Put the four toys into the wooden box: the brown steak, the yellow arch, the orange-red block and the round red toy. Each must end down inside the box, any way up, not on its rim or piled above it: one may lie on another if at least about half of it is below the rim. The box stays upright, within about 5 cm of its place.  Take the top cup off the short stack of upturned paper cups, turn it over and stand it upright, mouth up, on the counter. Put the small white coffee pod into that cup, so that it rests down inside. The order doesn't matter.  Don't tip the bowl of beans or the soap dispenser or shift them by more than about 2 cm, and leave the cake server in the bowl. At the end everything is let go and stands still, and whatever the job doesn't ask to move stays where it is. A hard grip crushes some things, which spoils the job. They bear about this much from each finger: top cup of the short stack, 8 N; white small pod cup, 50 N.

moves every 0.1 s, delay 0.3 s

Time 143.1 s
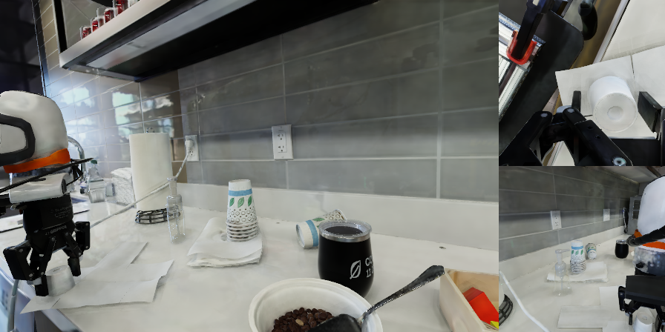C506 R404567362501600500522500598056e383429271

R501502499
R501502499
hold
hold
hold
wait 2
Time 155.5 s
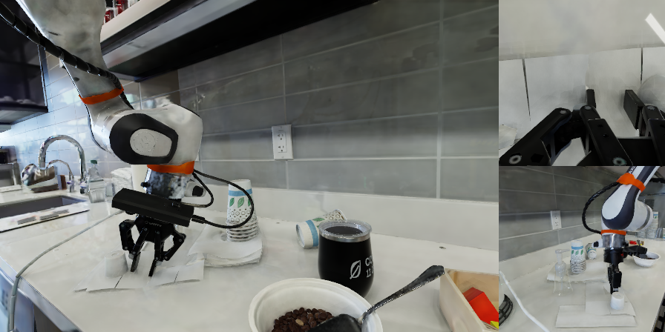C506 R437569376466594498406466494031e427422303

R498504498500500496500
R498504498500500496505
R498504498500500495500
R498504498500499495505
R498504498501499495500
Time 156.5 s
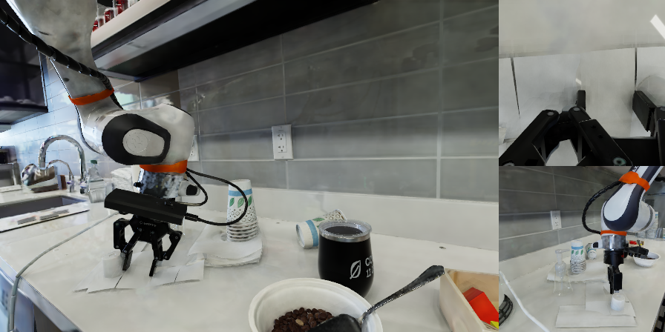C506 R435570376469595498405469494049e425422303

R498505498500500495500
R498504498501499496500
R499504498501499497500
R499504498
R499504498
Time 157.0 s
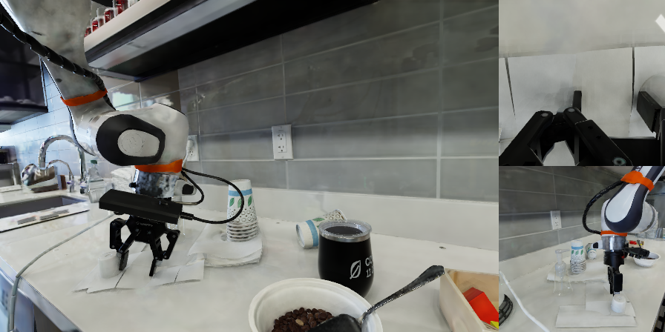C506 R434570376471596498404471495055e424422303

R499504498
R499504498
R499504498
R499504498
R499504498
R499504497
R499504498
R499504498
R499504497
R498504497
R497504497501499497500
R496505497501499496508
R495505497501500496508
R494505497500500496510
R496505497500500496500
R495505497500500496508
R495506497500500496500
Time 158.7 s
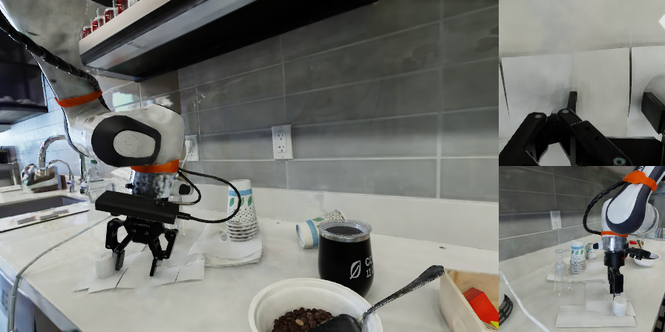C506 R433570376473596498404473494064e423421302

R494505497500500497507
R495505497500499497500
R494506496500499497507
R494506496500499497500
R493506496500500497507
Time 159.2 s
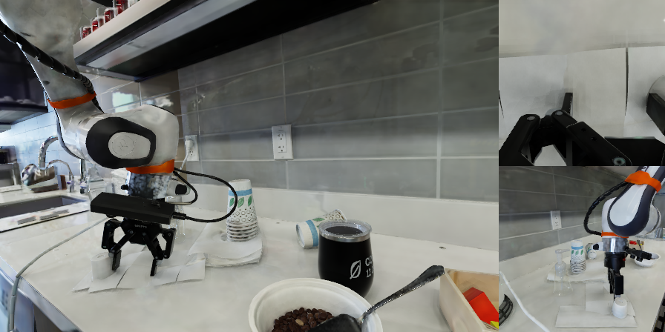C506 R432571376475597498403475494074e422421302

R493506496500500497500
R494505496
R496504497
R496504496
R496504496
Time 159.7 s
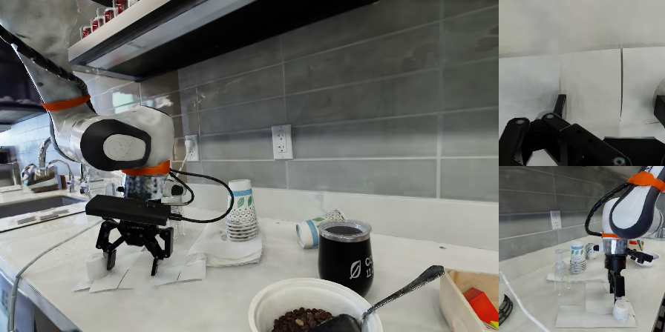C506 R431572376477597499403477494083e422421302

R496504496
R496504496
R496504496
R496504496
R496504496
R496504496
R496504496
R496504496
R496504496
R499500498
R503496500
R502492500499499499495
R501487500499499499495
R497484500499500501484
R492483499499500503488
R489483499499500506479
R486484498499500508488
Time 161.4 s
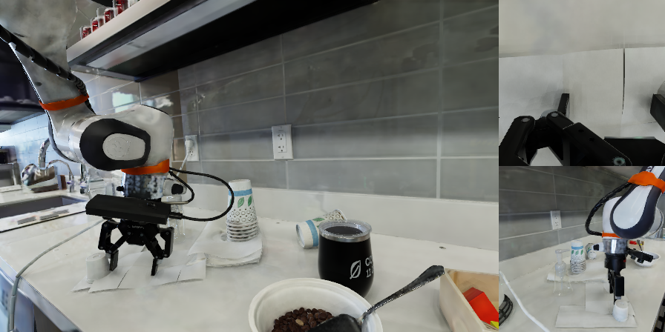C506 R432571376478598499403478494077e421421302

R487486500500499508480
R487488501500499508490
R489490502500499508490
R490493503500499507500
R491495503501499506500
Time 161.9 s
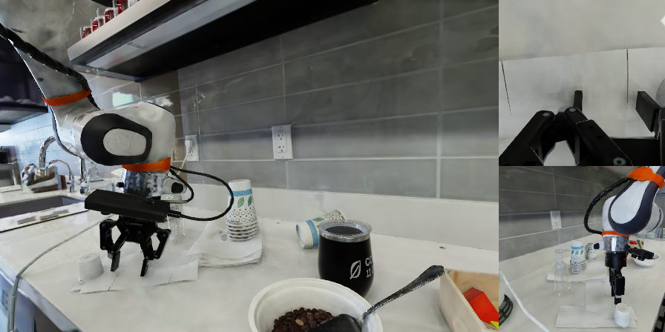C506 R430569375474596498404474495050e420421301

R492497504501499505500
R492499504501499505500
R492500504501499504500
R493501504501499504500
R493502504501499504500
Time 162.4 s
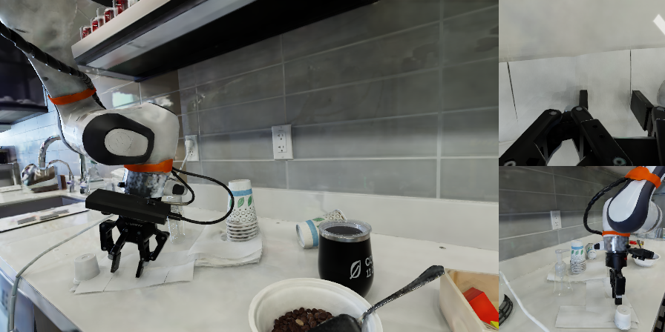C506 R429569375471596497405471495044e421421301

R491502504501499503500
R490503504
R489503504501499501509
R488503504501499501509
R487503504501499500511
R489504504
R488504503501500498508
R488504503
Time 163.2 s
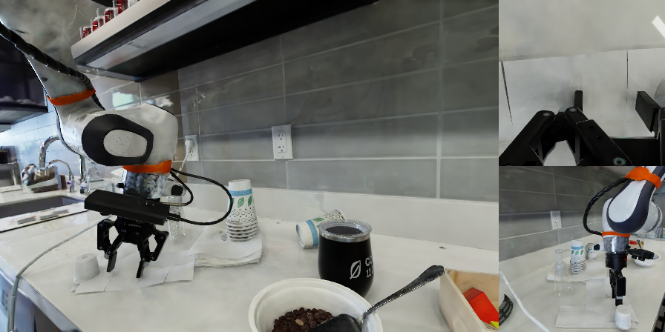C506 R428569375470595497405470494053e421421301

R488504503501500497508
R488504503501500497500
R488505503501500496507
R489505502501500496500
R488505502501499496507
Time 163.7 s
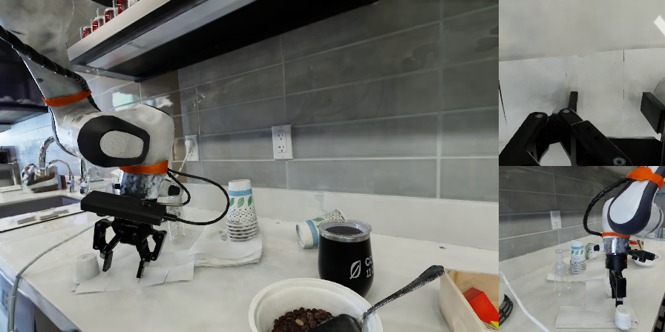C506 R427570375472596497404472494064e420421301

R488505502501499496500
R488505501501499496508
R489505501501499496500
R488505501501499497507
R489505501501499497500
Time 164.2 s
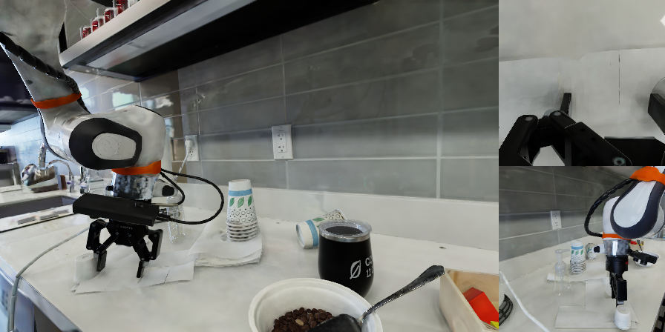C506 R425571375475597498403475495074e419421301

R489505501
R490504500
R491504500
R491503500
R491503500
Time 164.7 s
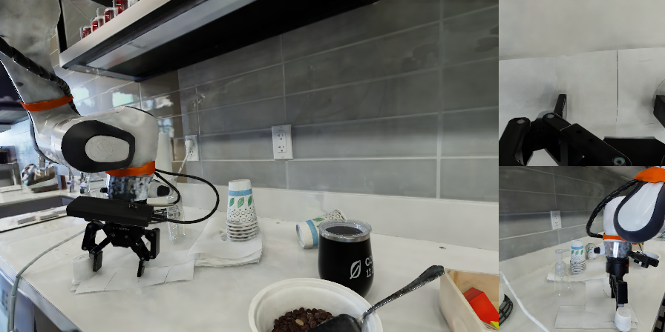C506 R424572376478598499403478495083e419421301

R491503500
R491503500
R491503500
R491503500
R491503500
R491503500
R491503499
R491503499
R495501499
R499498498
R502493498
R506487498
R505483498499499503485
R504480498499499505485
R499480498499498508475
R493481499499498510485
R490483501500499512474
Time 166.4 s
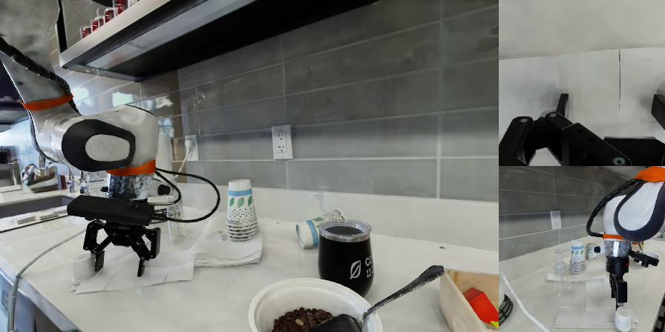C506 R425571376478598499403478495075e418421300

R488484502501499512481
R488485503501499512478
R487487503501499513487
R486489504501499512478
R486492505501499512486
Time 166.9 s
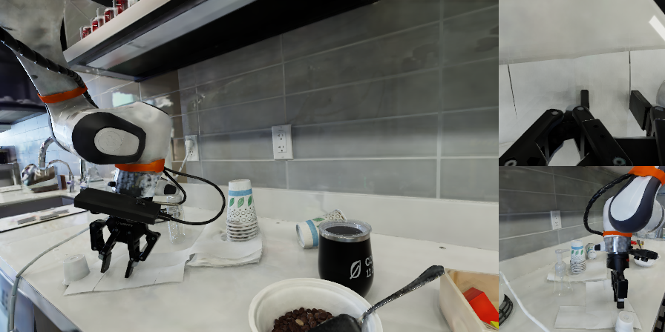C506 R424568374468595497405468495041e419421299

R488495506501499509488
R489497507501499507494
R491498507501499506500
R493498507502499505500
R493499506502499504500
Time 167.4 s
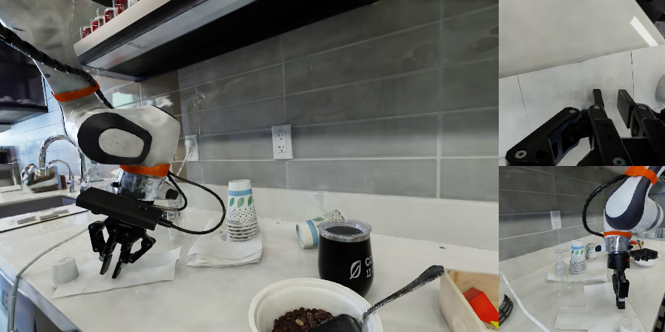C506 R421568373460592496408460495017e420421300

R493501506502500504500
R494502506502500504500
R494503506502500504500
R494504506502499503500
R494504506502499503500
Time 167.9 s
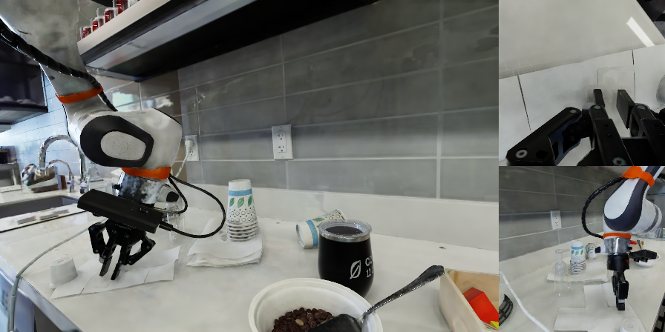C506 R421569373459591496409459495016e421421302

R494504506502499503500
R494504506502500503500
R494504506502500503500
R494504506502500503500
R494504506502500502500
R494504506
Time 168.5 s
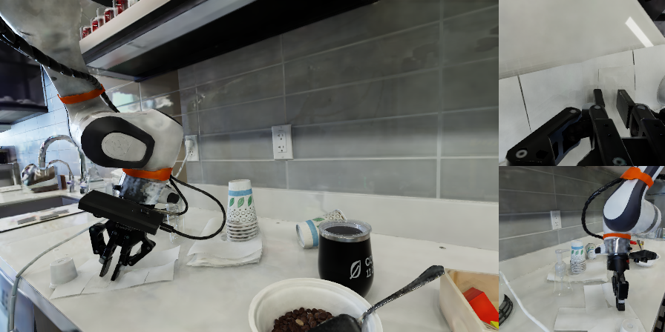C506 R421569373458591496409458495016e422421302

R494504506
R494504506
R494504506
R494504506
R494504506
R494504506
R494504506
R494504506
R494504506
R494504506
R494504506
R494504506
R494504506
R494504506
R494504506
R494504506
R496503505
R498503505
R504502505
R510502504
R517501505
R523501505
R528502505
R529502505
R525500506
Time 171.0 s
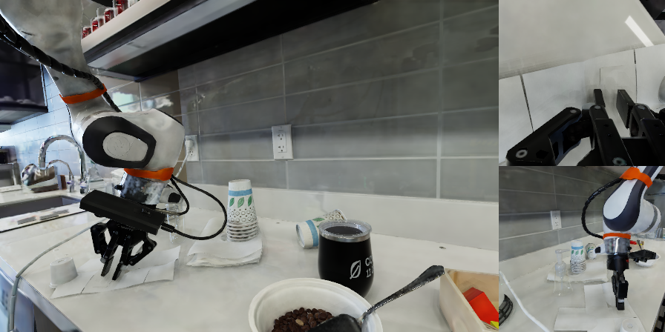C506 R422569374458591497410458496016e423421302

R524500505
R520500504
R516500503
R511495502500497502500
R507491501500497501500
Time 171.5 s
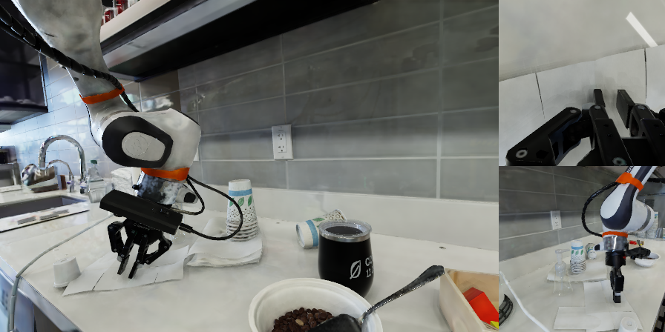C506 R429569375457590498410457496016e426422304

R505482500
R501473500
R500470500
R500470500
R500475499
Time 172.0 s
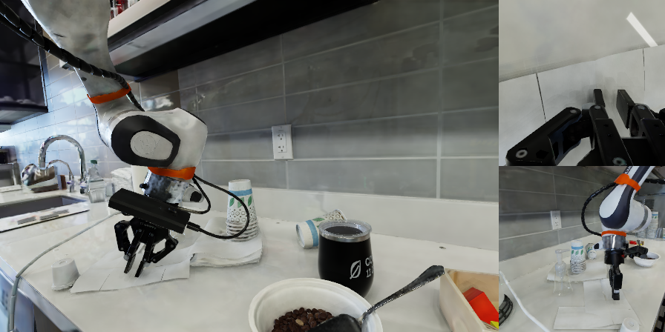C506 R432569375457590498410457496016e428422304

R500480498
R500484498
R499487498
R499488498
R499488498
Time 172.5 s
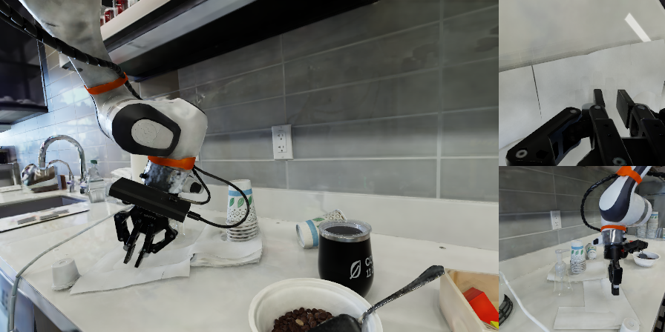C506 R432564376457590498410457495016e424421301

R500489499
R500491500
R499495500
R498499501
R498501501
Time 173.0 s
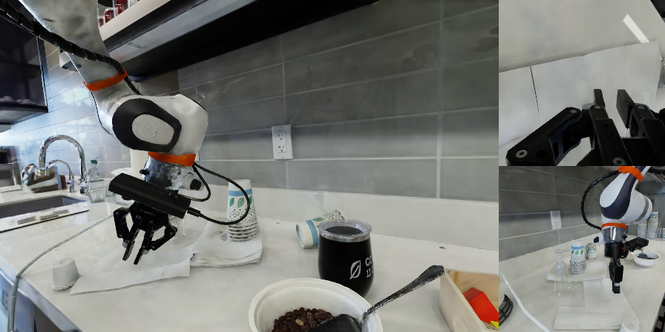C506 R432561375456590497410456494016e423421300

R498503500
R499503500
R500503500
R500503500
R500503500
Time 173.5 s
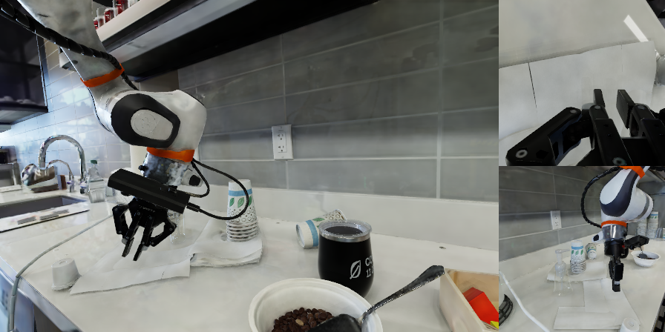C506 R432560376457590497410456494016e422421299

R500503500
R500502500
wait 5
R501495501500500500540
R501490501500500500540
R506481502502498499540
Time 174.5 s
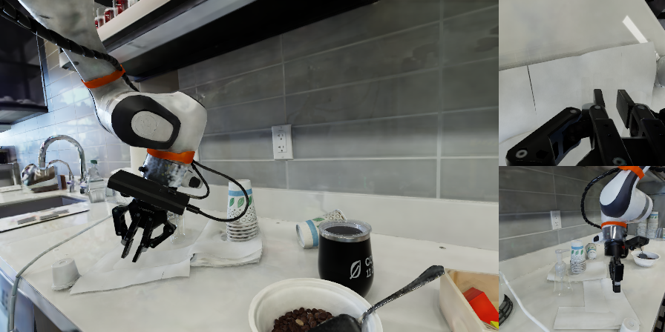C506 R432561375456590497410456494016e422421299

R510472502503495498540
R527467503507486495535
R543466505511477493526
R559472506512472492517
R570479507512470492508
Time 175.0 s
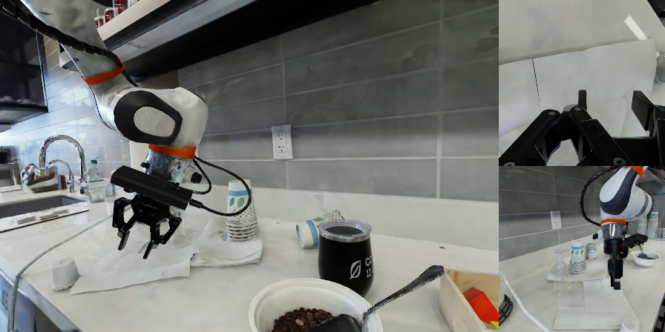C506 R434558376458591497410458491051e421421298

R575488508510471493500
R576494510509472494500
R576501513507473495500
R577505516507474496500
R578507520507472495500
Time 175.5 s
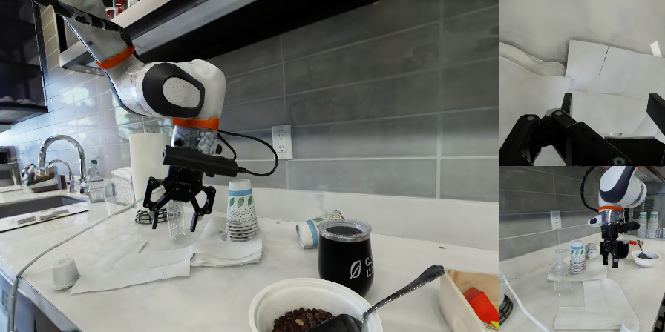C506 R457549379472596498413474458072e423420296

R579508523508470494500
R579507526508466492500
R579506528508462491500
R578505530507458489500
R578505531506456488500
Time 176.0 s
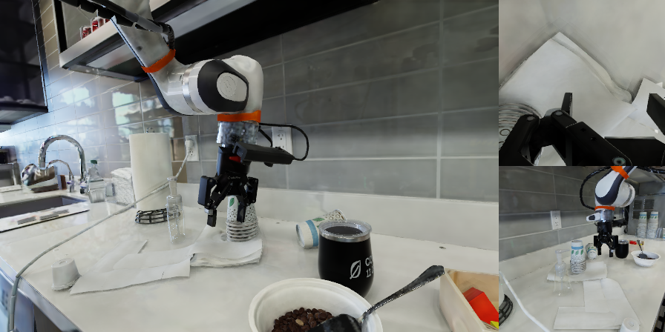C506 R486550383483598498430486430072e436423303

R574504531504455488500
R570504530503455488500
R560503527501460490500
R552503524500465491500e524518516
R538502519500474494500e518514513
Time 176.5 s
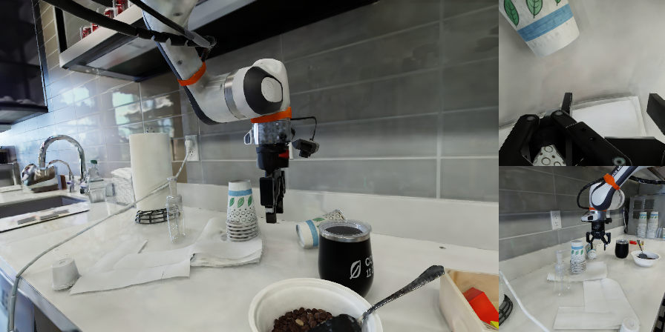C506 R511551390499600499468498405072e448428309

R528502516500481495500
R515501512501488498500
R508500509501492499500
R505500506501495500500
R504500505501496500500
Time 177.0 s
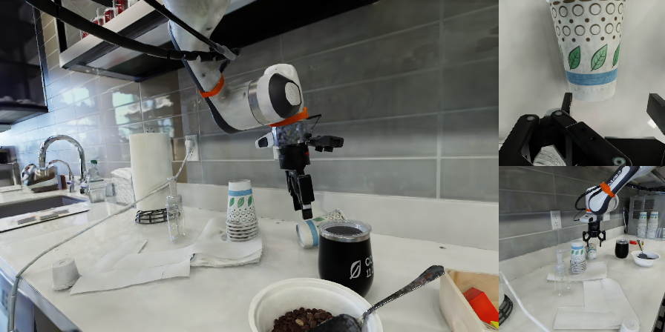C506 R530552397511599500508499400072e456434313

R503500504501497500500
R503500504501497500500
R502501504
R501501503
hold
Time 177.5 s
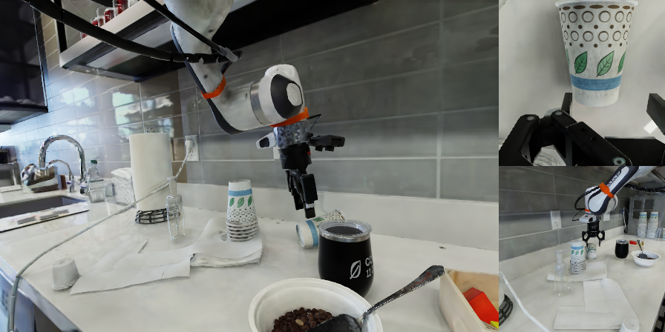C506 R531551398512599500512499401072e457434314

hold
hold
hold
hold
R499505501
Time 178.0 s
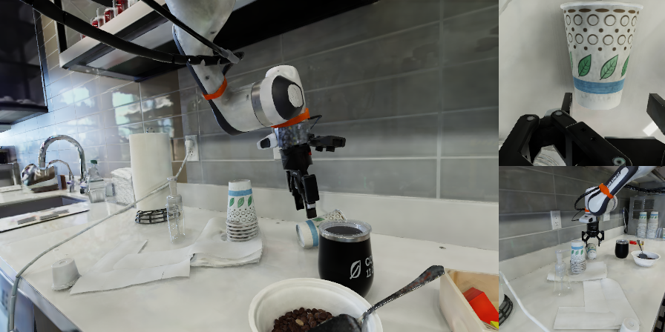C506 R531552399512599501514499401072e457435314

R500510502500499501500
R501521503
R503530504500498501500
R507536504
R510538504
R518530504
R524522505
R524511505
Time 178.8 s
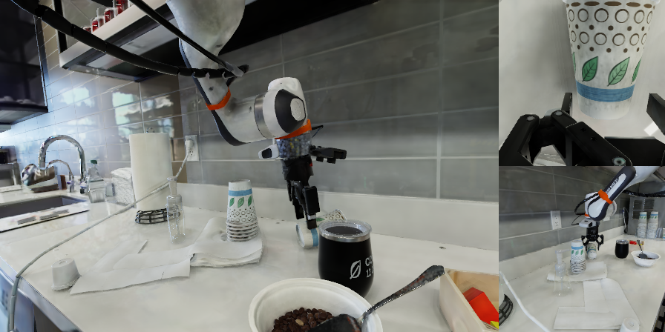C506 R531558400511599502515500401072e460437316

R521505505
R516501503
R512500502
R510499500
R509499499
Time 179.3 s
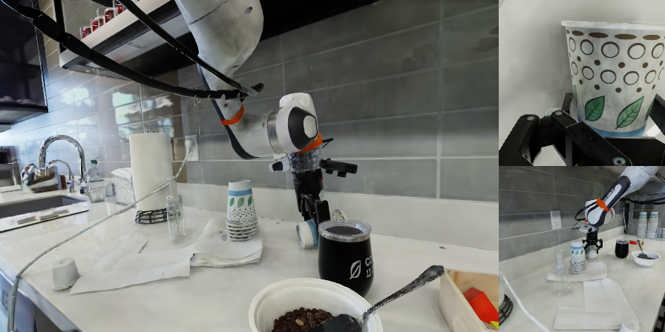C506 R538567402511599503515501401072e466444320

R508499498
R508499497
R506500496
R504500495
R502500495
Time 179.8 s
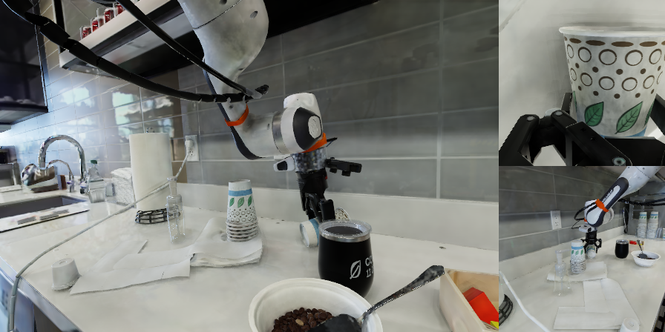C506 R541567403511599504516502401072e467445321

R501500494
R501499494
R501499495
R500499497
hold
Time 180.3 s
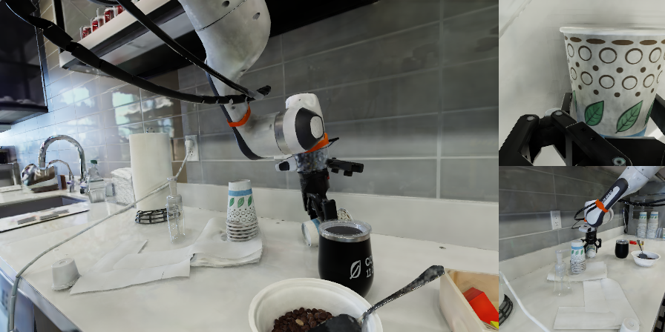C506 R542567403512599503516501401072e468446321

hold
hold
hold
hold
hold
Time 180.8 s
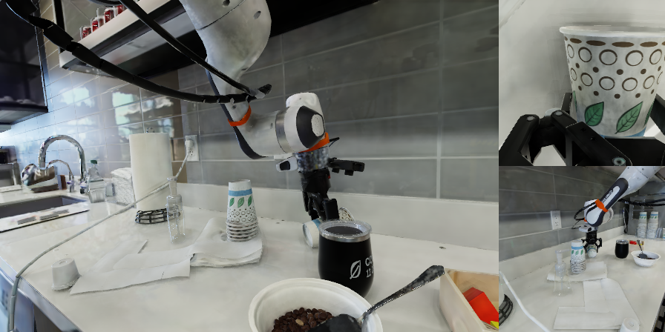C506 R543567402512599501517499401072e468446321

hold
hold
hold
hold
hold
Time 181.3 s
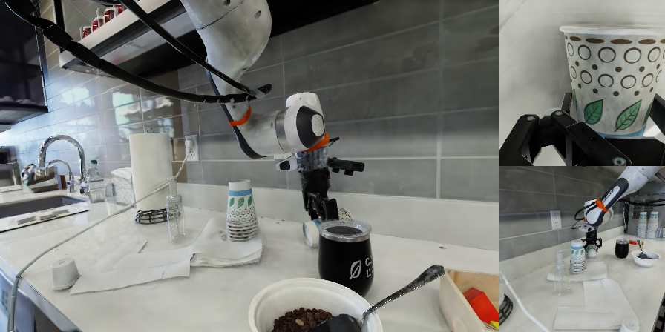C506 R542567402511599501516500401072e468446321

R499500499
R498499499
R497497499
R497495499
R497492499
R499489498
R500488498
R502487498
R501489498
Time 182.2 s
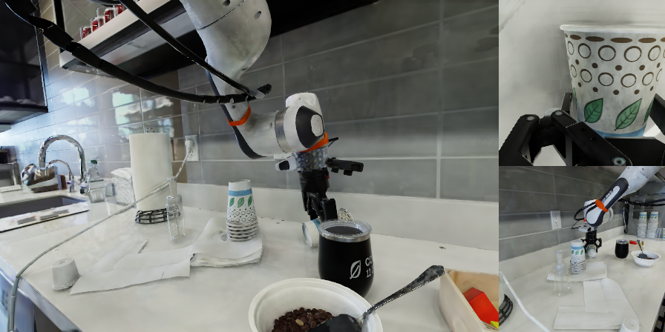C506 R542567403511599502516500401072e468446321

R500491498
R499493498
R498493498
R498494498
R498495498
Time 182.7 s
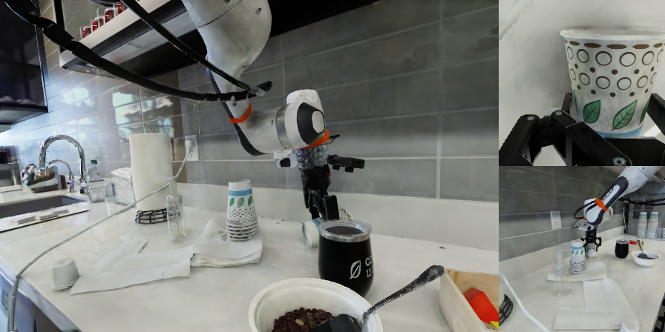C506 R543565403512599501515500401072e468446320

R498498498
R498500498
R497502498
R497502499
R498501499
